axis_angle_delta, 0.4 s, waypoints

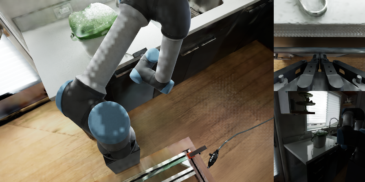R 458 -309 -85, 46 6 -89, 14 -99 0, 1. Camera -204 0 849, 47 -20 -86, -41 -91 -1

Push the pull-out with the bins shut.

position: -1.3 0.0 0.2; rotation: 0.33 -0.94 0.05 0.6; gripper: 2.6
